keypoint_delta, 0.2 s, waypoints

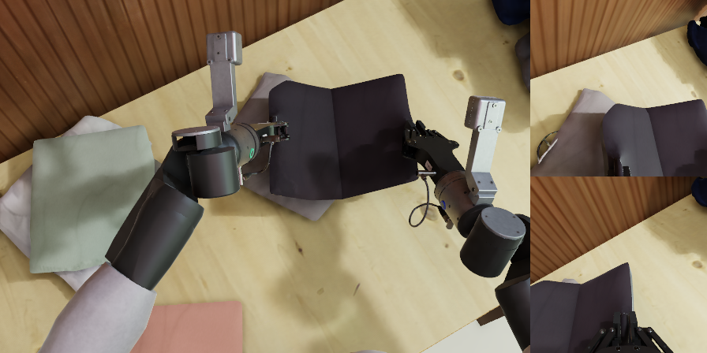R 237 953 436, -23 49 84, 94 32 7, 9. L 13 953 436, 34 79 52, 93 -35 -8, 10. Camera 1092, 0 94 35, 100 0 0

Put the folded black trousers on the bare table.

R531499487499501498481495498 L525501475493502501511496500
